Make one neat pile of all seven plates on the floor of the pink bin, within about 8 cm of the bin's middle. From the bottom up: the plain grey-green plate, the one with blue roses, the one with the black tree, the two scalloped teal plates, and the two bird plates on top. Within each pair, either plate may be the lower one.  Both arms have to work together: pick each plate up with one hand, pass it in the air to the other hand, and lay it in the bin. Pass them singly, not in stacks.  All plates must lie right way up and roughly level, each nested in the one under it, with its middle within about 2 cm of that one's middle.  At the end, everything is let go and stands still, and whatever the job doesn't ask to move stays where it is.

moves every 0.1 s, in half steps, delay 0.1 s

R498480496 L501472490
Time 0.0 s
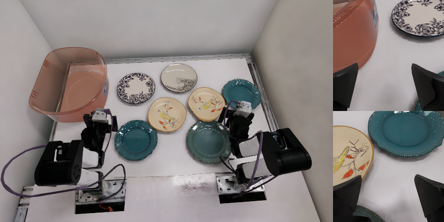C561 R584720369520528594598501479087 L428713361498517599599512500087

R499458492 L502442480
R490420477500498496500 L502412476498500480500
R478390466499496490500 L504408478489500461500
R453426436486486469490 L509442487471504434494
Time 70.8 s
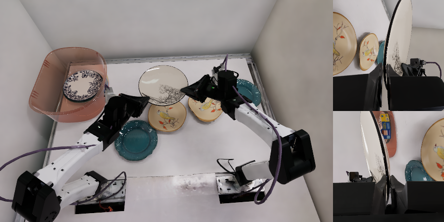C561 R518676374427536558537592490004 L480676363532536588525408529004

R500502496 L504510494
L504508494
R498500498500498500540 L502504494
R498498498500498502540 L502504496
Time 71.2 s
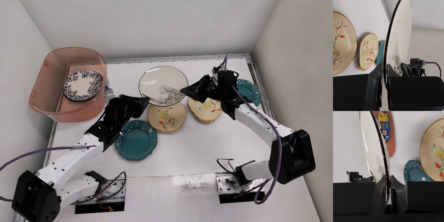C561 R518677373427536558538592490009 L480677362532536588524407529004

R498500498500498502540
R502508502498502500509 L500486504
R502510502498502498505 L500486504
R504512502 L500484504
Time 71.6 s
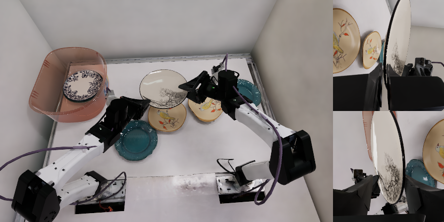C561 R518675373425534557537593493050 L481679361532538586525408531004

R504514502 L500484504
R504512502 L500484504
R520510498 L481484511504496498496
R537506491 L463482517504492498496
R550516472496500496500 L415476532506480498496
R560530454494498494500 L370470544506468498496
R514580423489492485500 L335462554508458499496
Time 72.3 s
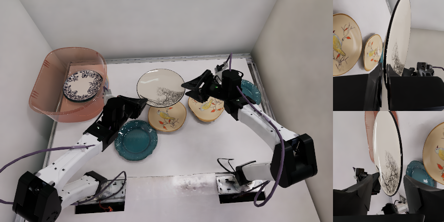C561 R523672372427531561536593496050 L472680365526540588525409534004

R463628403484486479500 L327452557510456497496
R426666392478484472492 L333444558512458495496
R410674393482484469492 L339434560514462495496
R417664409488492469490 L343424566518464495496
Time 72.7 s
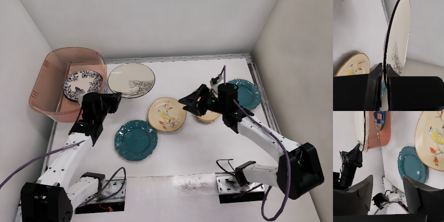C561 R514687354423540549544590496042 L442681372500543590516411542004

R420660422492496469500 L340420572520464498496
R429654430492500471493 L338420574520464498496
R439642437494502473500 L336418576522462500496
R461608461496508478500 L334414576522462502496
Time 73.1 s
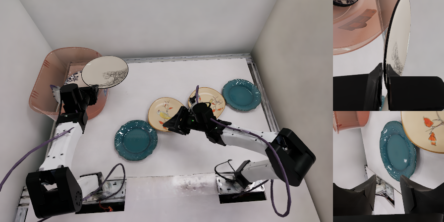C561 R499707340424551540555584498035 L415679381480545587506412547004

R478582476497510484500 L334412574520462503496
R498556494497512488500 L346428569502468504496
R510544501497512490500 L359448560482474505496
R516542501495510488500 L395472540470482502496
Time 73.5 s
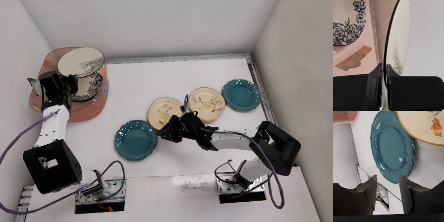C561 R494712337425552542557582499035 L391674391466547581498413549004

R518544497495506488500 L426494521466488499496
R519546493493504487500 L462506499474492498496
R519546491493504487500 L483504493484496499496
R519544491493504487500 L490492493494496500496
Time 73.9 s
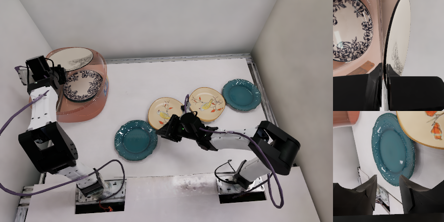C561 R494713338427553543557582498035 L384676394463560571497423563004

R515532493495504490500 L488474499
R508516495496502494500 L485464507510496503496
R504508496 L483460511512496503496
R504506496 L483460511512496503496
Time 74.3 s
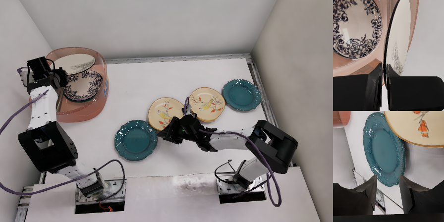C561 R496717337429556543560580496035 L384677393464562570497425566004

R502504496 L487468509510496503496
R502502498 L492482505508496501496
L498496504
hold
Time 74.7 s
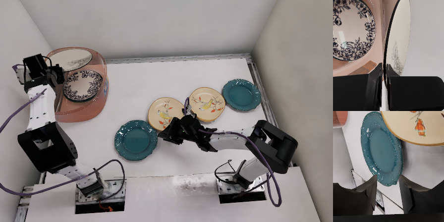C561 R496718337430557543561579495035 L382673394462559571497422563004

hold
hold
L500504500
L502508498
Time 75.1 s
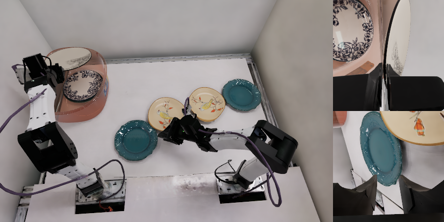C561 R496718337430557543561579495035 L382672395462558572496421561004

L502510496
L502510496
L502510496
L502510496
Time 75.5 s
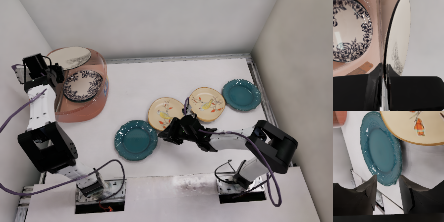C561 R496718337430557543561579495035 L382672395461557572496421561004

L502506496
L502506496
hold
hold
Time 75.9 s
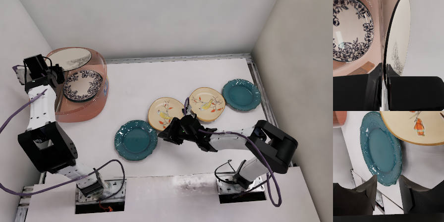C561 R496718337430557543561579495035 L382673394462558572496421562004

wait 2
R494508498 L502512500
R488518495 L500524500
R484532495 L498560502496500500496
R481548491 L496586504
R483550493 L491606507498500502496
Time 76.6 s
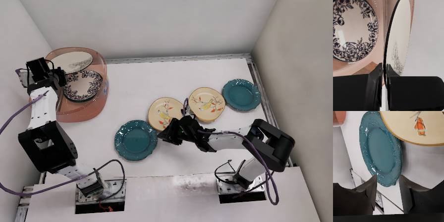C561 R495721336430558541562579495035 L382681393462560570495423564004

R486546495 L489622511
R490534503504504504500 L485626515498500504496
R491526507504506504500 L485620517
R493522508504506504500 L483592517
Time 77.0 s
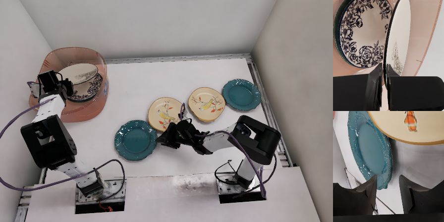C561 R493728334430559540562578495035 L383702392463564567493426567004

R495518508504506504500 L485568515506502506496
R498518506504504502500 L485542509506502506496
R500520504 L488530503504502506496
R500518504 L490528493496502504496
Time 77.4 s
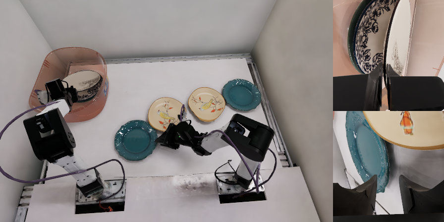C561 R492730335429557541561579495035 L382711393462564567494426567004

R502516504 L495534482488502503496
R500514502 L498544476480502500514
R498512502 L500554470474502500500
R496510504 L500566468468502498500
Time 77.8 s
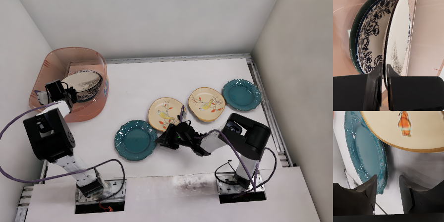C561 R492731335429557541561579496035 L381711392461563567495426567016

R494510504 L503578464462502497492
R485508507 L504588468458502495491
R479508508 L504592472458502495493
R471506510 L505574484464502495500
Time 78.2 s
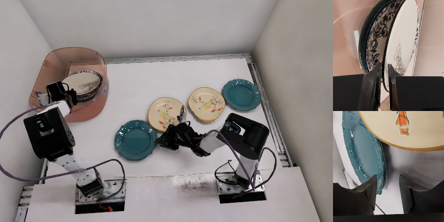C561 R491732334429557541561579496034 L380717390461568562494431572008

R467508512 L505558488470504496500
R469508512 L507546486474504496500
R473508512500506498500 L507542488476504496500
R477510510500506498500 L509540491478502496500
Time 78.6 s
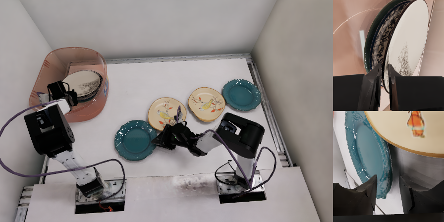C561 R487732335428556541560580497034 L379719391461570559494434575008

R479510510500506498500 L509540493478502496500
R485510509500506498500 L509540493478502496500
R491510509500506496500 L508540495478502496500
R495510508500506496500 L510540495478502496500
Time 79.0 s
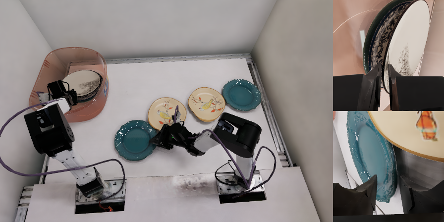C561 R485732335428556541560580496034 L379719392461571559494434575008

R495510508500506496500 L511540493478504496500
R495510508500504496500 L513538491480504497500
R495510508500504496500 L515540487478504496500
R498510506 L515540487478504496500
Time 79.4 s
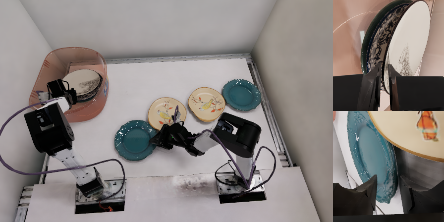C561 R485732335428556542560580496034 L378719393460571559494434575008

R500510504 L517540487478504496500
R504510500 L515540485480504495500
R504510500 L516536477480502495500
R506510500 L514532475484502495500
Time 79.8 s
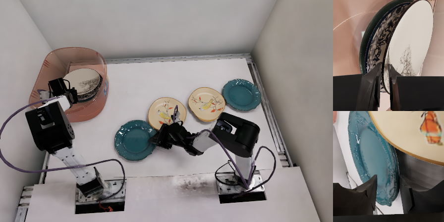C561 R484732336428555542560580496034 L379721394461572557494436577009

R506510500 L514526477486502495500
R506510498 L509522481488502497500
R506508498 L507518483490502497500
R506508498 L505512488494500498500
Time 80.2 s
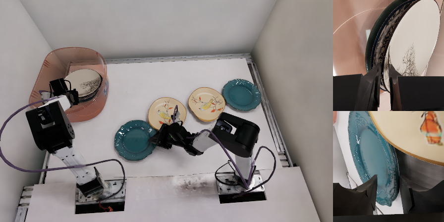C561 R484732336428555542560580495034 L380723392462575554494440580010

R506508498 L502508494
R506508498 L502506494
R506508498 L502506494
R506508498 L502506494
R506508498 L502506494
R506508498 L502506494
R506508498 L502506494
R504508498 L502506494
R504508498 L502506494
R504508498 L502506496
R504508498 L502506496
R504510498500500496491 L500504496498500500504
R504512498500500496491 L502504496
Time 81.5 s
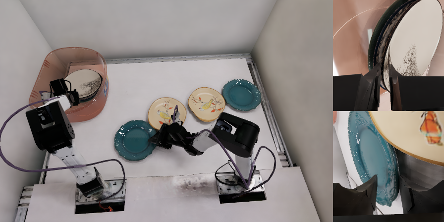C561 R484732336429556542560580495031 L380724391462576553494441580010

R504510498500500498469 L500500500498500500522
R502506498500500500476 L498492506502500500520
R498500498500500502485 L498492500500500500515
R500496498500498502488 L499494492
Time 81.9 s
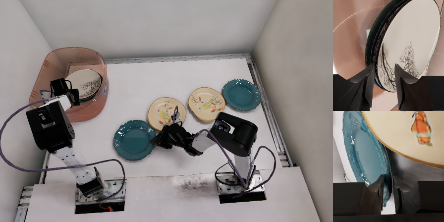C561 R484734336430557543561579495013 L380723393462574555495439579031

R500496498500498500488 L499478484
R500498498500498500488 L500460478
R498492494 L500422472498498498500
R495488492 L498388468502498498500
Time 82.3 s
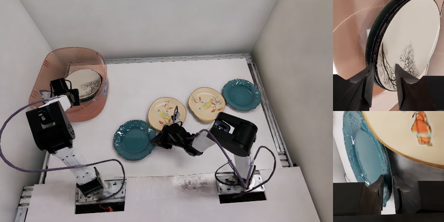C561 R484734336430557543561579495013 L381722390463577552494442581031

R487474487500498504490 L494340479514500501517
R477458482499498508490 L488298497526500506517
R463426485502498520490 L492280505536502505526
R451394488504496532490 L502282500538504505515
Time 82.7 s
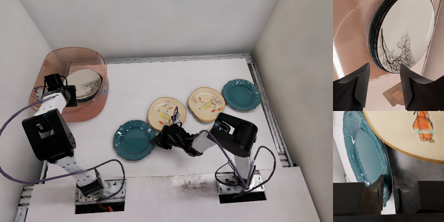C561 R484734335431557544561579494013 L383703386463576554495440580051

R444358492505494546490 L540322481536514499513
R442328496506494557490 L571356469536522495500
R448302496507494563492 L610392456537532493500
R456288497507492567495 L641424444537540491500
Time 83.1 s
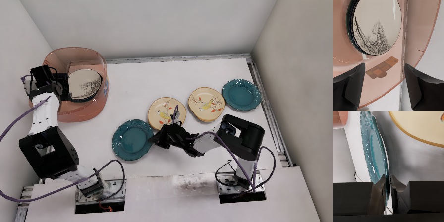C561 R482725335427552545555583494005 L389682381466567566499430571063

R471270512509494571500 L663444442535546489500
R480244527512496579500 L670440451541550489500
R512248557515500573496 L666430456545550489500
R544266586513504565496 L664426458547548489500
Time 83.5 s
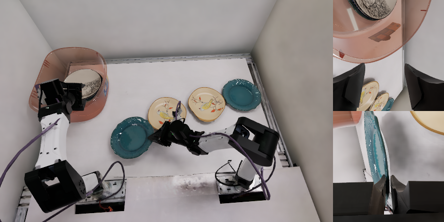C561 R483711336423545545547588493005 L415681369486562577510424564063

R576296604512506553496 L662424456547546487500
R590318607513506543496 L662424456547546486500
R595330601515500535496 L660428452545544483500
R589328597520496532496 L660428452546544481500
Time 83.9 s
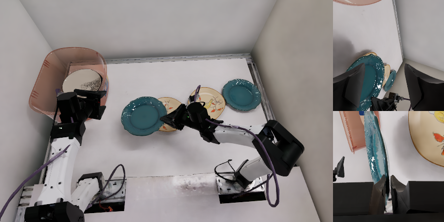C561 R502702356430545555542589482005 L440676359509550586520414548063

R571318592526490532496 L646430455542538481500
R558306587534488533496 L627432461540532481500
R531310563537484535496 L586436480533518484500
R511324539540480533496 L555440494529508486500
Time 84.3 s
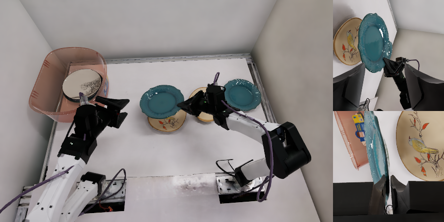C561 R519696371435549558542587474005 L464673349533539586525409532063

R489342515538478533496 L523446508523498488500
R476350504538478531496 L507448513521496488500
R470352504540480533496 L501454514517496489500
R469348510542482533496 L499456514517496489500
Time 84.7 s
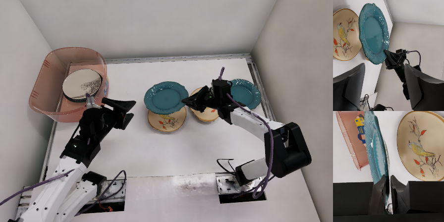C561 R521696371434551555543586473005 L466671348534536587525407529063

R469344514543484535496 L499458512517496489500
R469344516543484535496 L499458512517498489500
R471348514544484533496 L501460510515498491500
R475368512540486529496 L501468508513500493500
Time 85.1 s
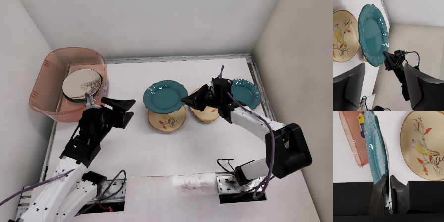C561 R520689372430545556540589478005 L466669349534532588522406526063

R481404509532490524496 L502478504508500495500
R485446507521492516496 L502484502506500496500
R491478507513496509496 L500492500
R495492510510500505496
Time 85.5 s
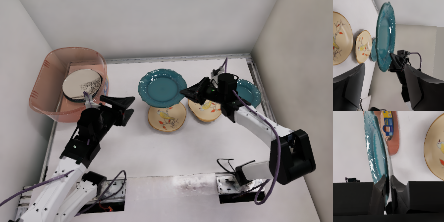C561 R517677371424532556532594490005 L467665350535527590519404521063

R499496512508502503496 L500504500
R501502512506504500496 L500506498
R501510508 L500506500
R502516506 L500506500
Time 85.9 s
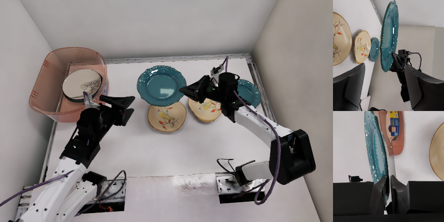C561 R517674373423527557530595495005 L467665350535527590519404521063

R502520504 L500506500
R504520502494504496496 L500506500
R504518500496504498496 L500506500
R504514498 L500504500
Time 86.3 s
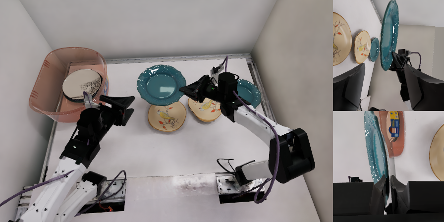C561 R517675373423528558530595494005 L467665350535527590519404521063

R502512498 L500504500
R500504498
hold
R498496498
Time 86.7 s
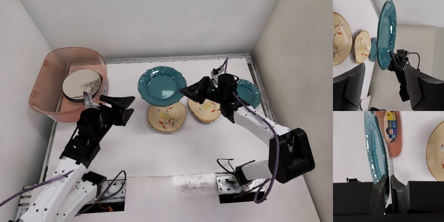C561 R517677373424529559531595493005 L467665350535527590519404521063

R498496498
R498496498
R498496498
R498496498
R498496498
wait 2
L506506504498500502500
L513508509
L532516522496500504500
L547522538496500506500
L555522548
L550512556504496502500
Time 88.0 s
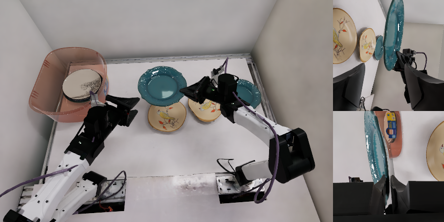C561 R517677373424529559531595492005 L473674353536536586525407528063

L542494557512492497500
L536482555517492493500
L528474548519492491500
L523472542517494491500
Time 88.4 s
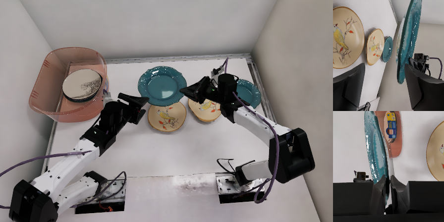C561 R517677373424529559531595492005 L479681359534539586528409530063

L516466529515494491460
L511464519513496491460
L509464513513496493460
R500494500 L503478508506496496474
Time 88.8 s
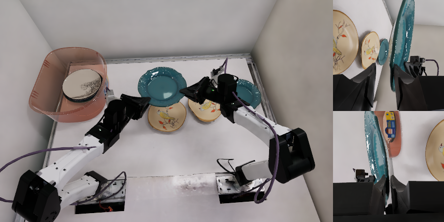C561 R517677373424530558531595492006 L480679362535534587525407526022

R500494500 L502482506504496496478
R500492502 L500490504502496500491
R500492502 L500496504500496502495
R500492502 L498496504500498502495
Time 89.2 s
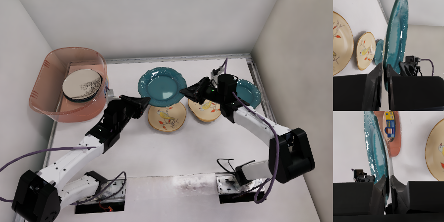C561 R517678373424530558531595492005 L481677362534531588522406525005

R498492502 L498496504500498502495
R500492502502498500540 L500496502
R500494502502498500540
R500498500500498498540
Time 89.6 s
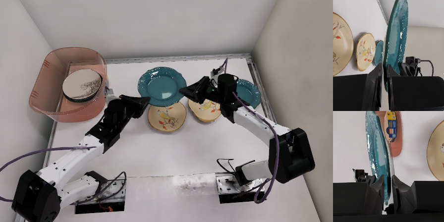C561 R517675373423527558529596494043 L481679362533534588524407527005

R504508502498502496508 L500484504506500498495
R504508502 L500482504506500498495
R504510504498502496500 L500478506508500499495
R504510502 L500480506508500499495
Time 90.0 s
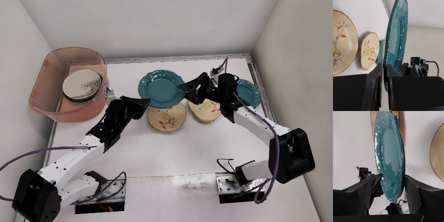C561 R517675373423527557529596494051 L481679362533535588524407528005

R504510502 L500480504508500499495
R520510498496502496500 L481480511506496496495
R535510493496502496500 L463478515506490496495
R573514485496510496500 L414472530506478496495
